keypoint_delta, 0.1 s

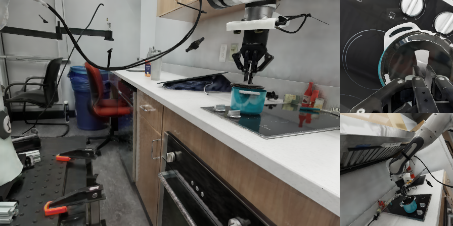R 270 57 686, 0 100 0, -77 0 64, 12. Camera 170, 2 27 96, 100 -6 0

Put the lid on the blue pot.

R508504504492500506510500492
